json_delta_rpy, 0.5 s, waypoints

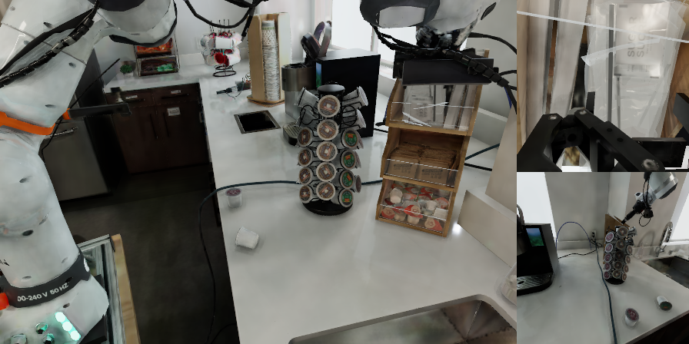R 812 -68 352, 49 47 -73, -70 71 -1, 75. Camera 181 -559 551, 35 80 -48, 90 -44 -8

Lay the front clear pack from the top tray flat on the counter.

{"arm": {"position": {"x": 8.7, "y": 0.4, "z": -5.9}, "rotation": {"roll": -0.4, "pitch": -0.7, "yaw": -0.6}}}
